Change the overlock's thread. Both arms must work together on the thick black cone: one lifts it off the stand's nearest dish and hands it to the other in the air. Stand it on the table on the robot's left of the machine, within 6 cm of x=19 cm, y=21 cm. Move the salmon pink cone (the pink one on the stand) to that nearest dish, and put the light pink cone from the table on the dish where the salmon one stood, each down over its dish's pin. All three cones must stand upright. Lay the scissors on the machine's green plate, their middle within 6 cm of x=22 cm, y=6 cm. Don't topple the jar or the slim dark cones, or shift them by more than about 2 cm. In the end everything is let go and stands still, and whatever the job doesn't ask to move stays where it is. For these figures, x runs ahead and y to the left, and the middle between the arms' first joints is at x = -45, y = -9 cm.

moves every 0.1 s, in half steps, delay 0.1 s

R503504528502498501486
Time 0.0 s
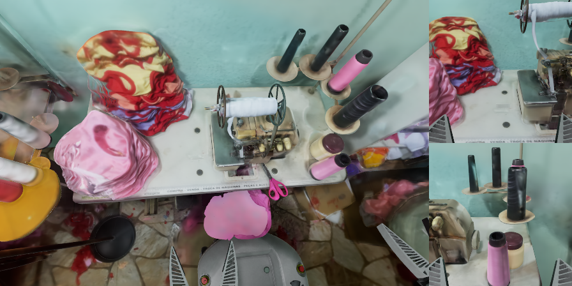C567 R626623251490537592599502510119e622574091 L502625240494539592600503506119e510567079

R508508556503496499485
R508510574504496500493
R508506578506496501500
R508506578504494500500
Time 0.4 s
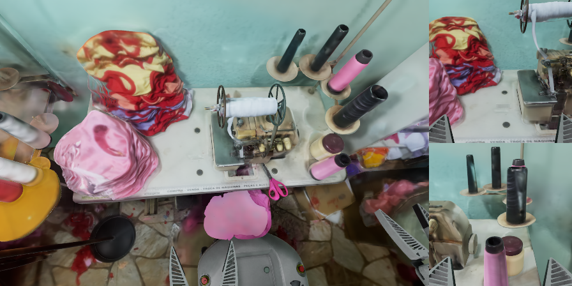C567 R628626263488535593599502513104e625586099 L502625240494539592600503506119e510567079

R504502554
R504502554504496500500
R508508565504496500500
R512508576504496500500
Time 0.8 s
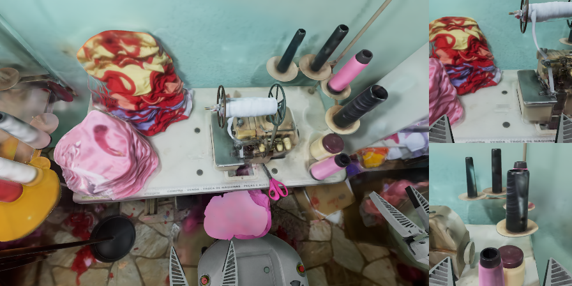C567 R629628274485534593599502515104e628599111 L502625240494539592600503506119e510567079

R507502553
R507502553504496500500
R508508565504496500500
R511508577504496500500
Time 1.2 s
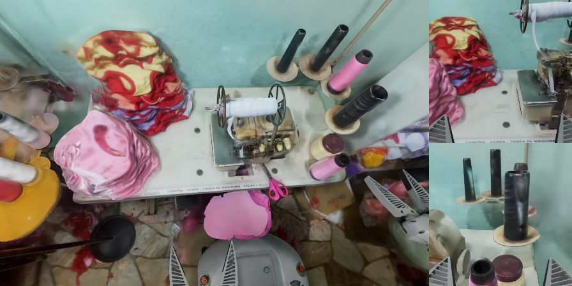C567 R630629286483531593598501518104e630607122 L502625240494539592600503506119e510567079

R507502553
R508500554503496499500
R511506564504496500500
R514508576504496500500
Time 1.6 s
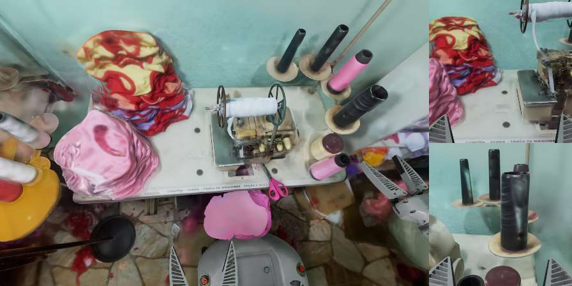C567 R632632298480530593598501520104e633613134 L502625240494539592600503506119e510567079

R508498554
R506496555504496500500
R503504565504496500500
R504504579504496500500
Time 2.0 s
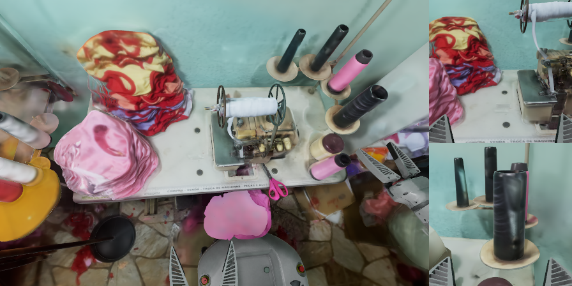C567 R634634309479529593598501522104e636616146 L502625240494539592600503506119e510567079

R498498554504496500500
R497498556
R493508565504496500500
R491508577
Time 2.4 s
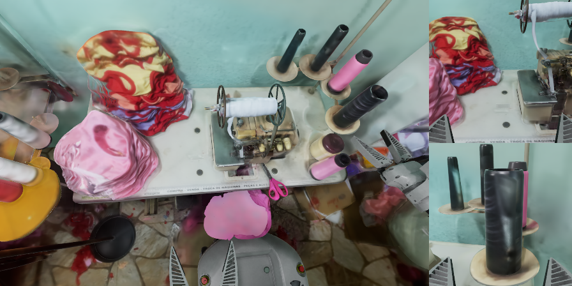C567 R634636321477527593597501524104e637618157 L502625240494539592600503506119e510567079

R495500555
R491498553
R488506556
R487506558
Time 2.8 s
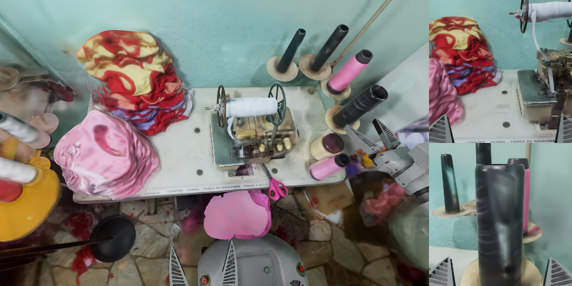C567 R632639332476526593597501525104e636618167 L502625240494539592600503506119e510567079

R491502549
R495498535
R494498528
R494500524
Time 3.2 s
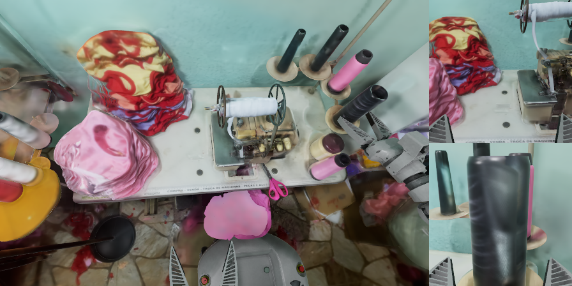C567 R631640339476526593597501525104e635618175 L502625240494539592600503506119e510567079

R495500522
R495498520
R494498517
R496498514
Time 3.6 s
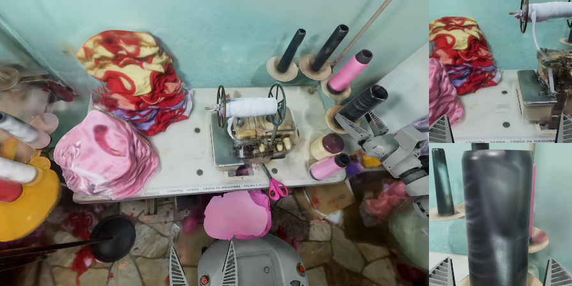C567 R630641342476526593597501525104e634617178 L502625240494539592600503506119e510567079

R494498513
R494498513
R494498513
R496498509
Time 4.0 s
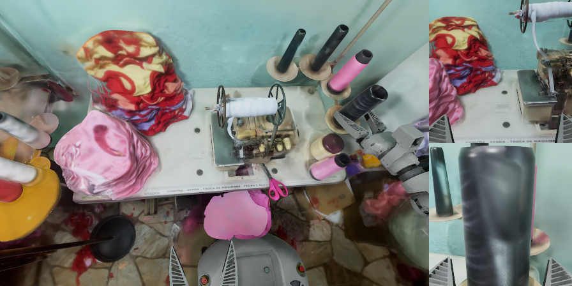C567 R630641344476526593597501525104e634617180 L502625240494539592600503506119e510567079

R496498505
R497498503
R497498501
R497496501
R497496501
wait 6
R500500500501498498460
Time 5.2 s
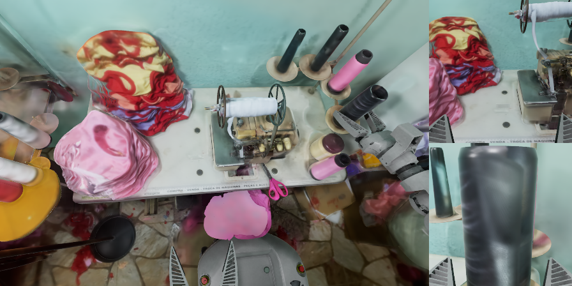C567 R629641345476526594597500525104e634617180 L502625240494539592600503506119e510567079

R500500500501498498460
R500502500500500500460
R500502500500500500460
R500502500500500500460
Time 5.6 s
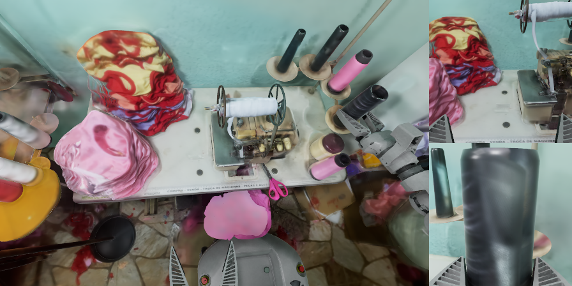C567 R629640345476525594597500525075e634617180 L502625240494539592600503506119e510567079

R500502500500500500460
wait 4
R500478500
R500454500
R502422501
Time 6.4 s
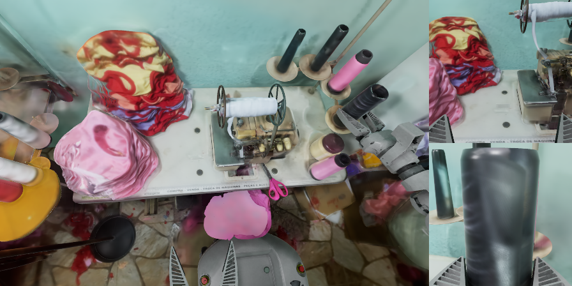C567 R628637344475526593597500526075e635616181 L502625240494539592600503506119e510567079

R508402501
R510392502
R510394502
R508412501
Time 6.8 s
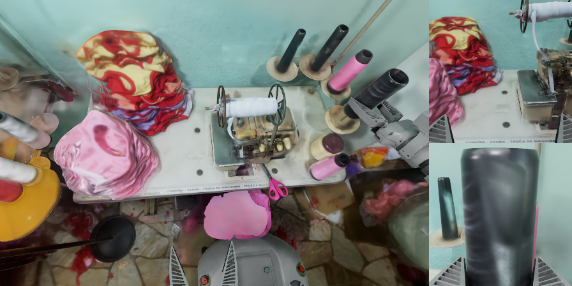C567 R628619344475526593597500526075e636616184 L502625240494539592600503506119e510567079

R508428501
R508460501
R510480502
R508494501
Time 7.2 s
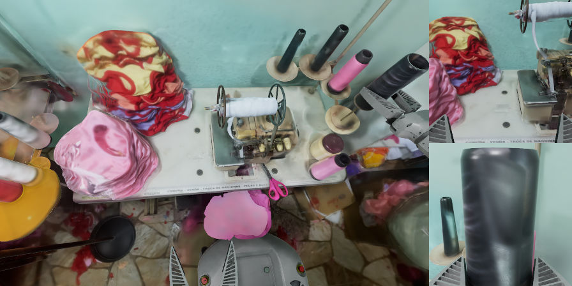C567 R628610345475526593597499526075e637615187 L502625240494539592600503506119e510567079

R509494500
R509494500
R509496500
R504498500
hold
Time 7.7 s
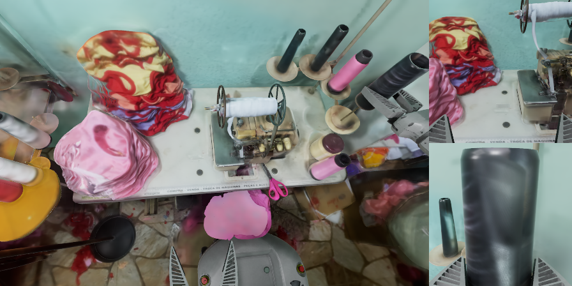C567 R629610345475525594597500526075e637615186 L502625240494539592600503506119e510567079

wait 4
R485502484500496500490 L526488510500510500491
R469506466500492500490 L550476520501520498491
R459512455500490500490 L563468526503526499500
R458514452498488499490 L566466528503526499500
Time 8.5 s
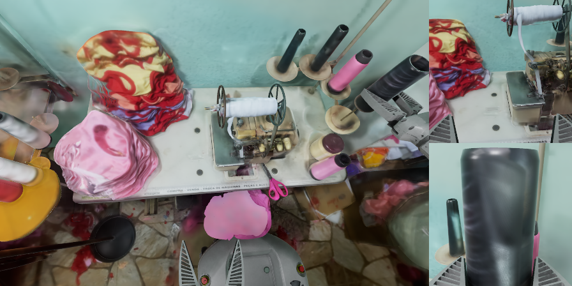C567 R625610340472525593596499529075e638616183 L510622243504539592600502495109e506570081

R453512453500488500490 L566466528503526499500
R468510468500492500490 L544476520503516499500
R465510466499492502490 L546476521502516501500
R455508458499488502490 L558472522501522498500
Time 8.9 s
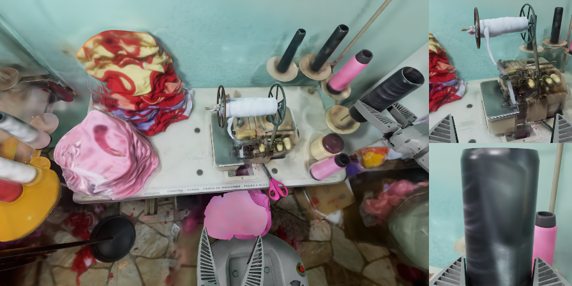C567 R619611333467525591594499534075e639617176 L520617247517538591598502481109e499576085

R448510450500486500490 L566464528503526499500
R463510466500490500490 L545474522503518499500e459538538
R461508465500490500490 L545472522503518499500e457540546
R454508457500488500490 L555472523502522501500
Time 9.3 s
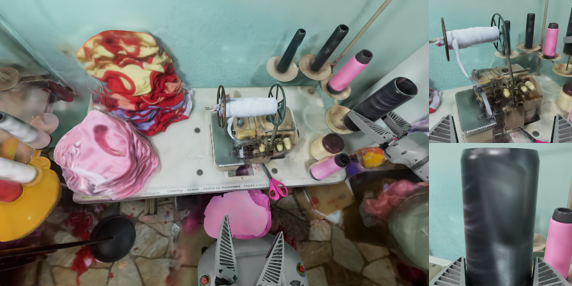C567 R613613325462525589592500540075e639617171 L531612251530537588594500467109e492585094

R446510449500488500490 L566464528504526502500
R459508464500490500490 L546472521504518502500
R459508464500490500490 L543472522504518500500
R454506457500488500490 L555470525503522499500
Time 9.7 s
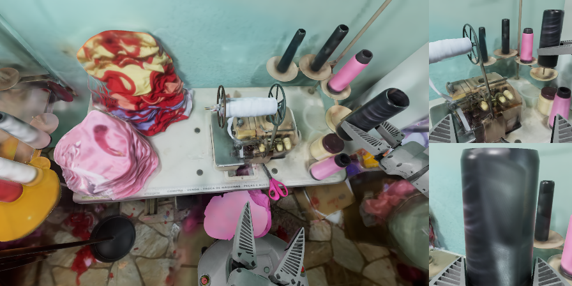C567 R606614318456526586589499545075e640618165 L542607254543536583589501454109e484594107

R446510449499488502490 L560468532503524499500
R462508463500490500490 L542474523502516501500
R460506462502492501490 L543478526502514501500
R454506457502490501490 L556478532503516499500e465522601
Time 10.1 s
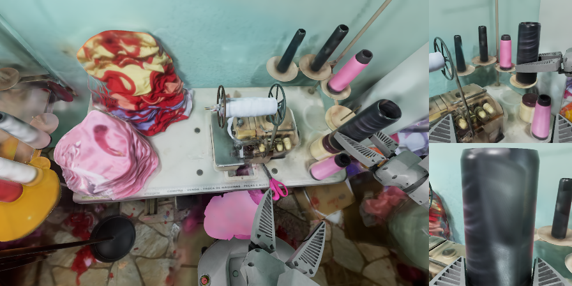C567 R599615310451525583586499551075e641617159 L552603259554535577582500442109e479602124

R450510451499490502490 L559476540504518500500e463518615
R466506465500494500490 L537484530504512502500
R462504463500494500490 L537488534502508501500
R455504458 L550492540500508500500
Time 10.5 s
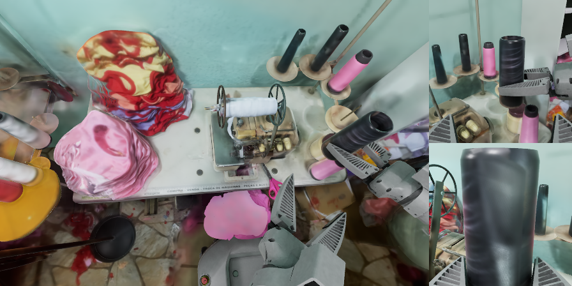C567 R592616303447526581584500555075e641617153 L562600264561534572576501435109e475605141

R452506452500494500490 L555488549502510501500e489504607
R467506465 L534488535502506501500e484494574
R468504468 L530494540
R463502466 L540500542500502500500
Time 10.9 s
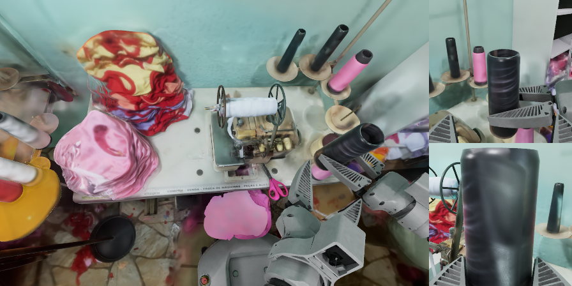C567 R585617296446526580583499556075e640616147 L572599272564534569573501432109e475607157

R462502463 L535498544
R469502471 L526498540
R477502479 L518498528e494490537
R481500483 L514498522e486486531
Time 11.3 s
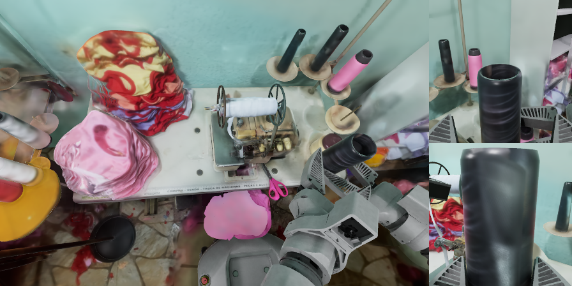C567 R580618290446526580582500557075e639615141 L578599278565534568573500431109e477607167

R482498485 L513500519
R484498486 L512500517
R485498489 L511498514
R487500490 L509496513
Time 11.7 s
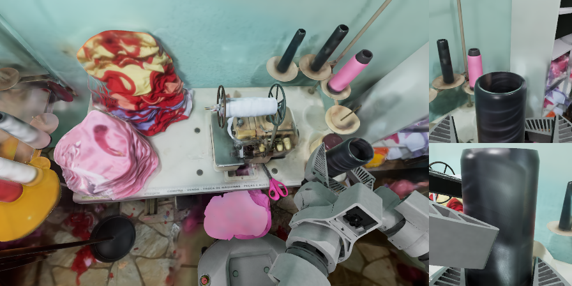C567 R578618288446526580582499557075e638614139 L581600281565534568572501431109e476606171

R486498492 L508498512e488488517
R488498492 L506500511e484486515
R488498492 L504500511
R489498491 L507500510
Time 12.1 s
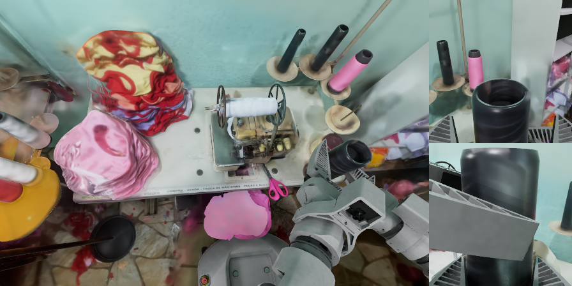C567 R576618287446526580583499557075e638614138 L582600283564534569573501431109e475604174

R490498493 L506498507
R493498497 L503496503
R495498498 Le489492504
R495498498 Le489492504
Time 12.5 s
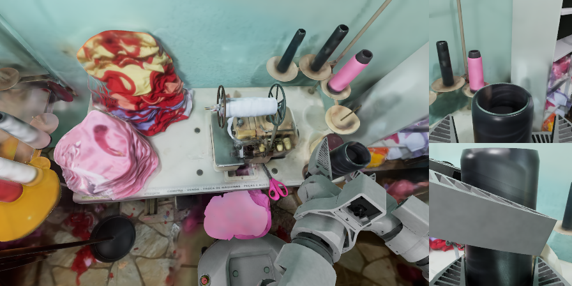C567 R576618286445526580582500557075e638614137 L583599284565534569573501431109e475604175

R495498498
R495498498
hold
hold
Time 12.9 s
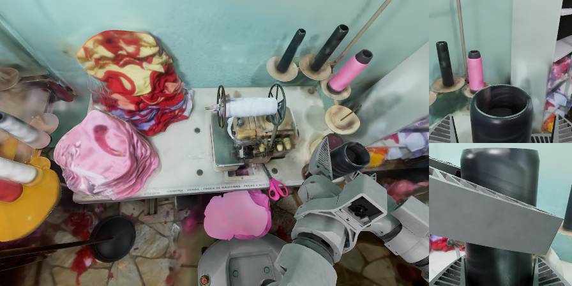C567 R575618286445526580582500557075e638614137 L583599284565534569573501431109e474603175

hold
hold
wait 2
L500500500500502500460
L500500500500502500460
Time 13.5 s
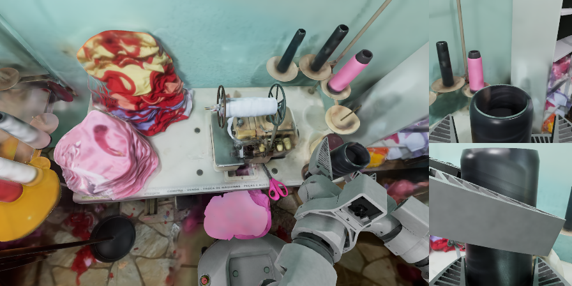C567 R575618286445526580582500557075e637614137 L583599284565534568572501431092e474603175

L500500500500500500460
L501500498500500500460
L500500500500500500460
L500500500500500500460
